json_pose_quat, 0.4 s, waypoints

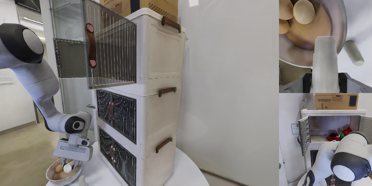R 388 213 125, -52 -8 -85, 32 -94 -11, 39. Camera 82 -322 629, 90 40 -20, 41 -91 1
{"arm": {"position": [0.388, 0.213, 0.125], "rotation": [0.007, -0.946, -0.172, 0.273], "gripper": 0.039}}

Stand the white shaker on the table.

{"arm": {"position": [0.358, 0.156, 0.145], "rotation": [0.020, -0.823, -0.416, 0.387], "gripper": 0.014}}
